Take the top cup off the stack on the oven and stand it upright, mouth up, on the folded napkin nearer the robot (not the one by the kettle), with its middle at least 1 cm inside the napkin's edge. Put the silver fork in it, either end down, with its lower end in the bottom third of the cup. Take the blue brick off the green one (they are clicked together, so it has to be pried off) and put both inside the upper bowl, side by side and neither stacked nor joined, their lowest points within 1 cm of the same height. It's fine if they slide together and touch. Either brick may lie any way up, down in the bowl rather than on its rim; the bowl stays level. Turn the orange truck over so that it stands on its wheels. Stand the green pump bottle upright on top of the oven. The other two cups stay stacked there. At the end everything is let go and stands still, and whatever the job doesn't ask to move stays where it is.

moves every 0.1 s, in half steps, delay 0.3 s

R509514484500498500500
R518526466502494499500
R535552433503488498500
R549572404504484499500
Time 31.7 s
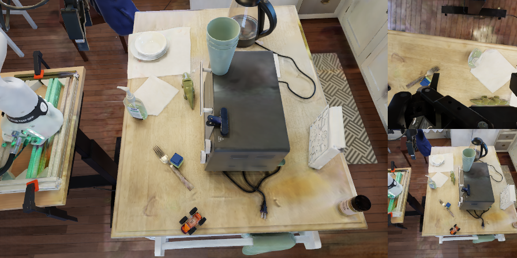C563 R432608364489598486483512598088e321549363

R560590382504482499500
R566600373504480499500
R571604373504478499500
R574604373503476501500
R576604376502476499500
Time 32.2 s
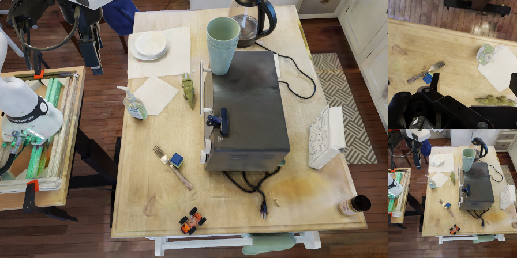C563 R440618352492599489477509597088e326548361

R579604377502476499500
R580604379503476501500
R584604378503476501500
R590602379504476499495
R598600384504476499495
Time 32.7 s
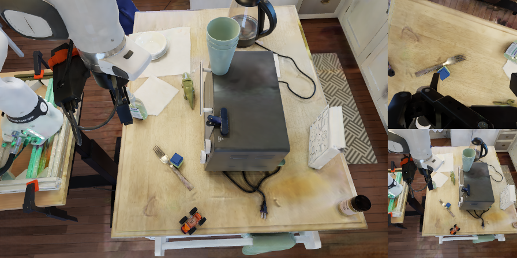C563 R453638330495600492465506593088e341546359

R601602386507478500495
R604604386507478500500
R609606386507478500500
R611610386504478499500
R613610385504476499500
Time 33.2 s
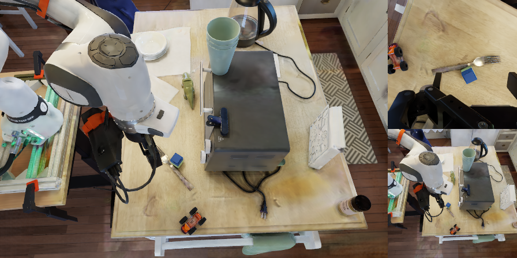C563 R466658310497600494452504587083e365547356

R615612388506476498500
R614608394506478498500
R610602399508480497500
R595584419508482497500
R580566436508486497500
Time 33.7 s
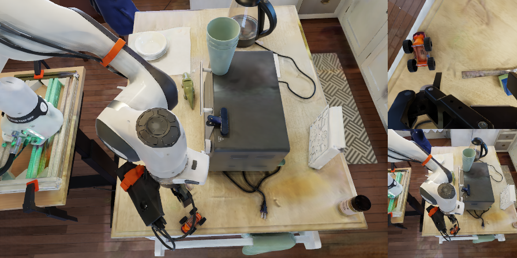C563 R482678291498600497440502580083e392559351

R556536462506490498500
R538514481506494498500
R525498495506496498500
R518490502508498497500
R512490504509498499500
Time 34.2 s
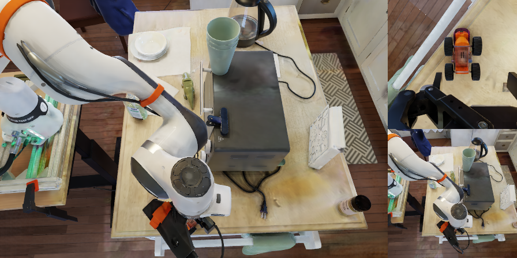C563 R494693278499600497434502575083e408574343

R508492504509498499500
R506496501506498498500
hold
hold
hold
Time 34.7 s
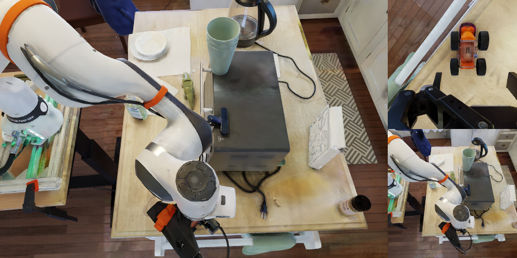C563 R497692278500600499433500574083e409576342

hold
hold
hold
hold
hold
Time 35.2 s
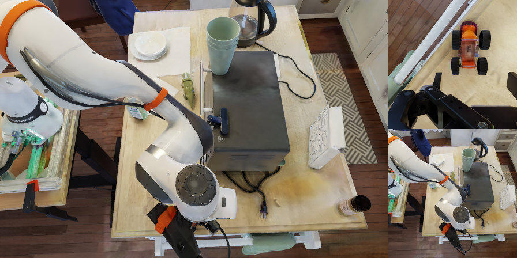C563 R497692278500600500432500574083e409577341

R499518498
R499536496
R501550494
R503558493
R506554491
R509548492
R510530491
R512516492
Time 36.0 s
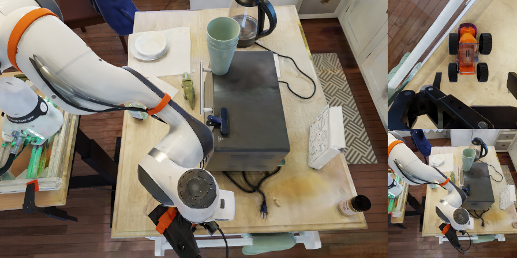C563 R496698278498600501433498574083e410579340

R512504492
R510500493
R508500494
R504502495
R501502497499502498460
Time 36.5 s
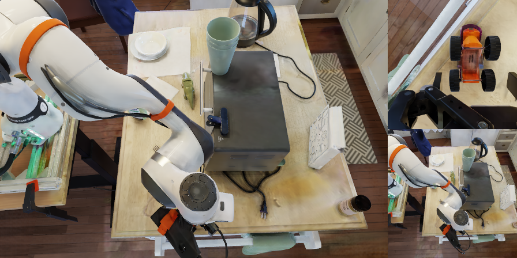C563 R496703278498600501433498574083e412582340

R499502498500502500460
R498502501500500500460
R498502501500500500460
R499502503500500500460
R498502501500500500460
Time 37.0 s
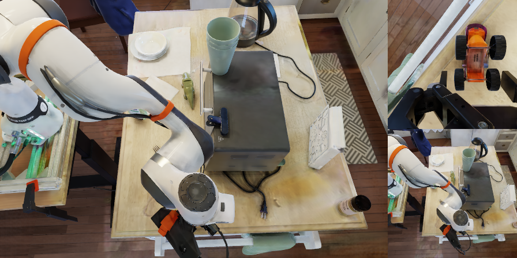C563 R497703277500600500433500574066e412582339

R498502501500500500460
R498500501500500500460
hold
hold
hold
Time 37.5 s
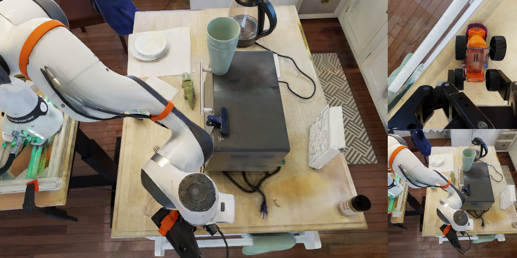C563 R497703277500600500433500574055e412582339

hold
R492482496
R486462490
R471440479
R458420470
R429414495499520503490
R406418525502540506490
R390442569502562506490
R384466600502576506490
R385492602501572504490
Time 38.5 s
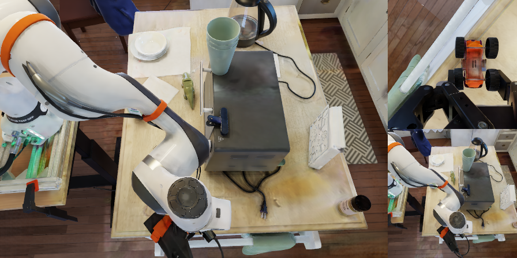C563 R494695272503600500436502577054e408577339

R385510587499562503490
R392516551499542503490
R399516522498526501490
R410514503500514500490
R419514494499510498490
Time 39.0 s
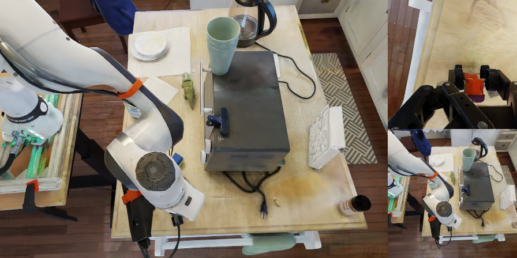C563 R478694285500600500470500596053e399565347

R426518494499506498490
R431522494
R441526494
R449528496
R466526499
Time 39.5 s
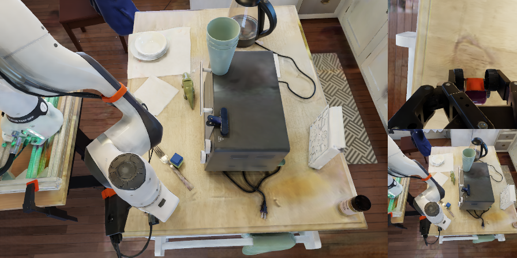C563 R463701285499600499479500598053e396562347

R477528501
R488520503
R495512503
R498504504
R498502504
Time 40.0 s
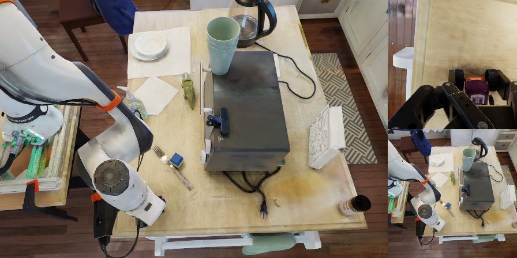C563 R455707284500600499480501598053e395562346

R498502504503500501521
R498502504503500501521
R498502504503500501521
R498502501503500501515
R499498498500500500506
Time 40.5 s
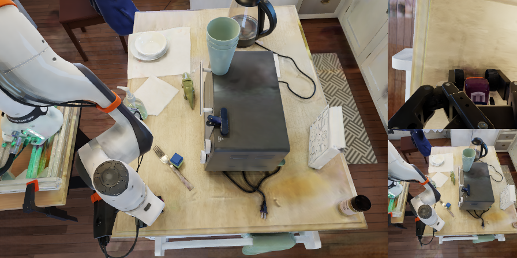C563 R455708284500600499479501598056e396563346

R501496497
R501496497
R501496497
R501496497
R501496497
R501496497
R501496497
R501496497
R502496499
R501496497
R501496497
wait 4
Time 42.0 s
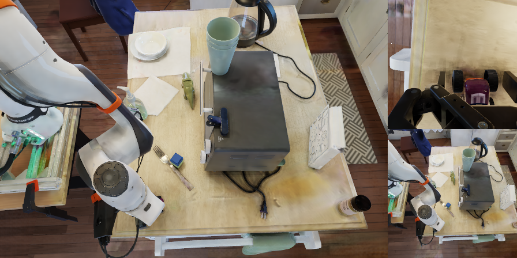C563 R455708284500600500479500598074e396563345

hold
R499476503
R499452503
R498412508501496502500
R498380516503494501500
R505374550506470501500
R509380585509448499500
R511400613512428499500
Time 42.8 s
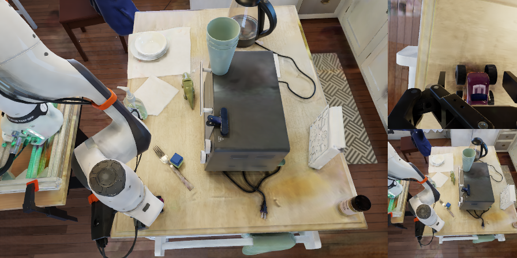C563 R455702283500600499478501597074e392560346

R510418629513416498500
R506430634512410499496
R502434631512408499500
R495440629512408499494
R490444628512408497500
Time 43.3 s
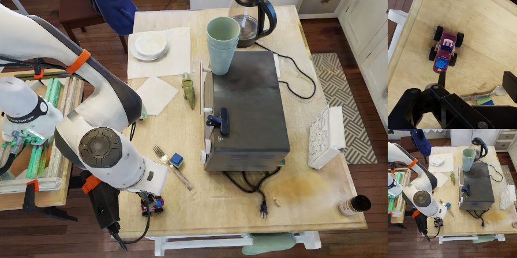C563 R459681297501600506444496583074e377551351

R480450627512408497500
R471456626511408498500
R461462628511406498500
R455468629511406498500
R445476629511406498500
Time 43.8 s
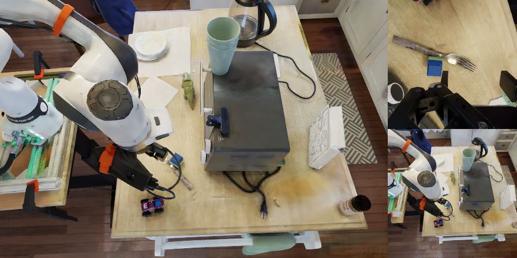C563 R460669320497599514408492538068e367547356

R439480628511408498500
R435484628511408495495
R432484628511408495495
R431486624511410495495
R434486620509412496500
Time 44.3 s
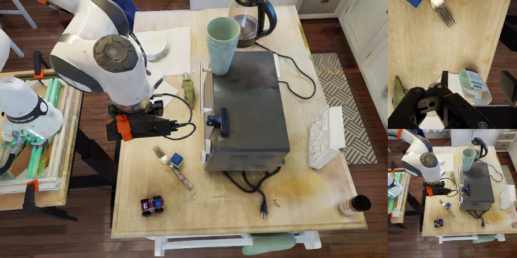C563 R454664344489598518402493480068e357545359

R442488597508428497500
R453492577505442497500
R469496543503462498500
R479500519502478499500
R486502505500490500500
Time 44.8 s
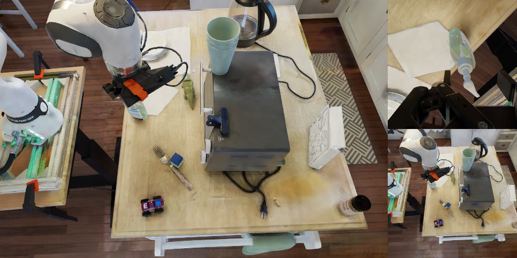C563 R444661366482597518426499433063e348545361

R491502501
R491502501
R491502501
R492502503
R495502503
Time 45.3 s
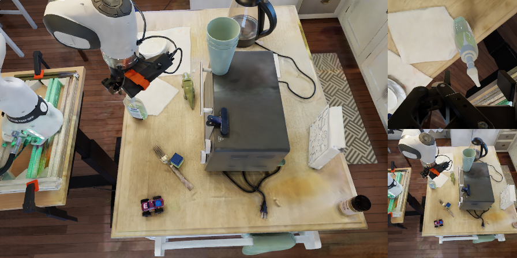C563 R442660370481597518434501425063e345545361

hold
hold
hold
hold
hold
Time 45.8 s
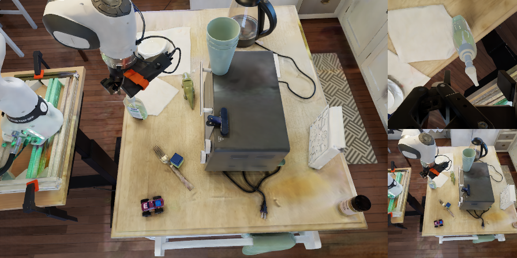C563 R440660370480597517435500424063e345545361

hold
R500518500
R500536500
R501556502500498500500
R507570503
R509572503
R511570502
R512560504
R512552504
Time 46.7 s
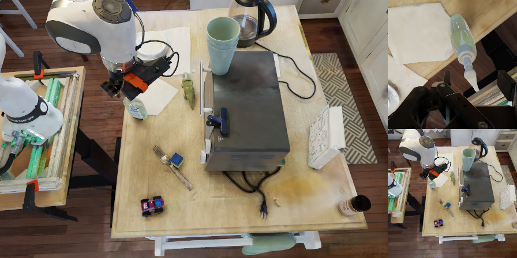C563 R439666370479597516436499423063e346545361

R512546507
R512542507
R513532508
R513524508
R514516507505502497500
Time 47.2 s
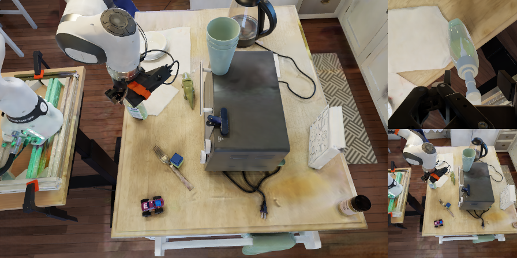C563 R438675370479597514437497423063e352545362

R514512507505502497500
R514512507505502497500
R514512507505502497500
R512510507506502498460
R508508504504502499460
